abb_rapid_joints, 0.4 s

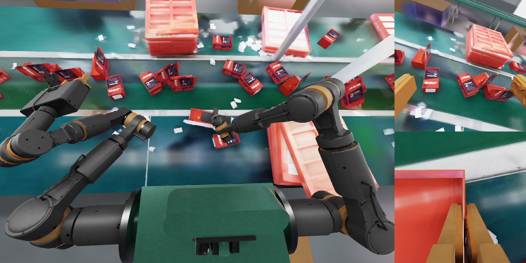R joints 25 114 114 90 81 -33 -47, 448 -93 68, 45 -10 -89, -20 -98 1, 2. L joints -158 -115 109 -153 52 145 10, 422 417 432, 93 2 -38, 14 -95 27, 72. Camera 108 45 857, 30 -5 -95, -2 -100 5
T_ROB_R: MoveAbsJ [24.7,114.0,113.9,90.4,80.9,-32.5,-47.0], vmax, fine, tool0;
T_ROB_R: g_MoveTo 1.9;
T_ROB_L: MoveAbsJ [-158.1,-115.2,109.4,-153.3,51.9,145.1,9.7], vmax, fine, tool0;
T_ROB_L: g_MoveTo 72.0;

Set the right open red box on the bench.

T_ROB_R: MoveAbsJ [28.6,117.8,116.3,102.3,68.9,-35.5,-28.6], vmax, fine, tool0;
T_ROB_R: g_MoveTo 0.0;
